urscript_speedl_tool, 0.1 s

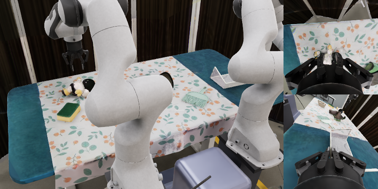R 580 703 1235, -83 56 0, -26 -39 88, 7. L -342 622 1231, 0 100 0, 94 0 33, 42. Camera 747, 0 54 84, 100 0 0

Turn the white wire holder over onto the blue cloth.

speedl(in_tool([0.000, 0.000, 0.000, 0.00, 0.00, 0.00]), a=5) # right
rq_move(255) # right
speedl(in_tool([0.000, 0.000, 0.000, 0.00, 0.00, 0.00]), a=5) # left
rq_move(130) # left
